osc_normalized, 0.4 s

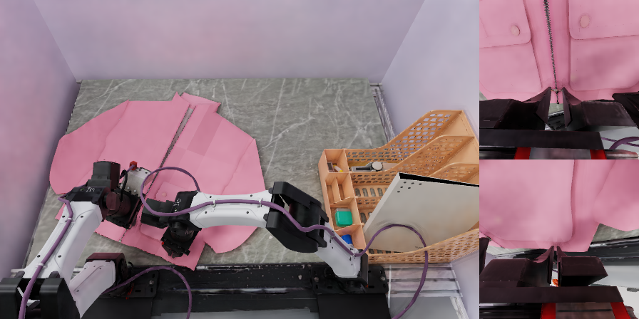R 80 165 28, 6 17 -98, -44 -88 -18, 7. L 167 293 49, 33 -13 -93, -42 -91 -2, 25. Camera -177 8 937, 52 -3 -86, -2 -100 2

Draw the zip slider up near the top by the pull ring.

[0.000, 0.000, 0.000, 0.000, 0.000, 0.000, 1.00, 0.000, 0.006, -0.002, -0.003, 0.001, -0.001, 1.00]
